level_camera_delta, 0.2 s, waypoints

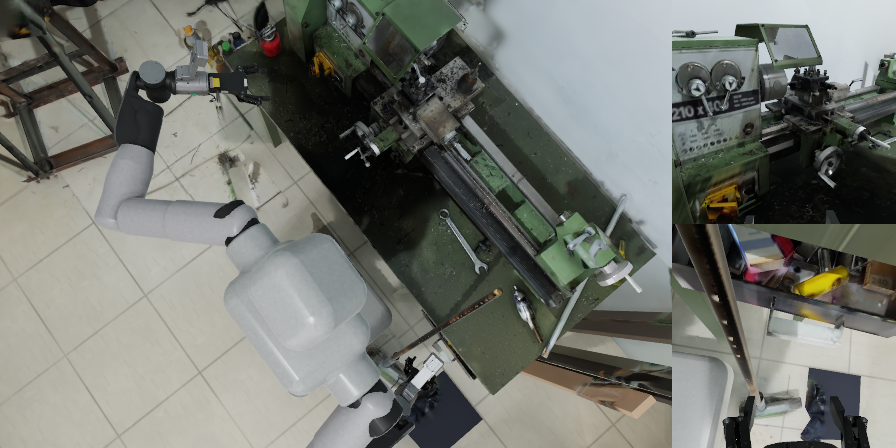R 268 1446 -203, 45 84 30, 71 -14 -69, 70. L -186 1083 551, 95 28 11, 12 -1 -99, 70. Camera 1329, 0 99 17, 100 0 0

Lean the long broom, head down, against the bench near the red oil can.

R449597518505519475500
